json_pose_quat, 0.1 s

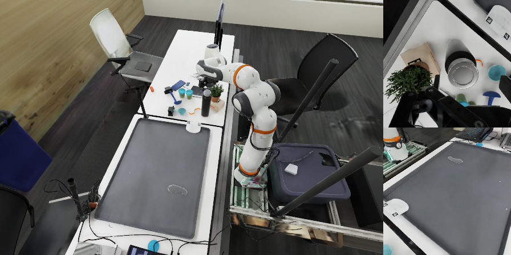R 338 -487 299, -2 1 -100, 81 59 -1, 88. Camera 261 591 1258, 11 -59 -80, -98 -19 1
{"arm": {"position": [0.338, -0.487, 0.299], "rotation": [0.009, -0.454, -0.891, 0.001], "gripper": 0.088}}

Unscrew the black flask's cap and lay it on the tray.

{"arm": {"position": [0.342, -0.496, 0.301], "rotation": [0.003, -0.455, -0.890, 0.001]}}
